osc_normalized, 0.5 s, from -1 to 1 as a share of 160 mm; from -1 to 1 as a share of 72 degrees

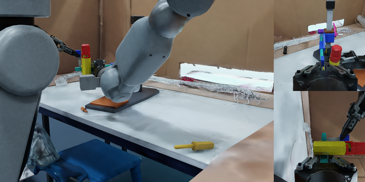R 377 152 102, 42 91 0, -1 0 100, 20. L 330 176 154, 79 -37 -49, -43 -90 -2, 9. Camera -270 -672 272, 71 66 -24, 68 -73 1

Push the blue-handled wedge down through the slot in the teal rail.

[0.000, 0.000, 0.000, 0.000, 0.000, 0.000, 1.00, 0.000, 0.006, -0.027, 0.000, 0.000, 0.000, 1.00]
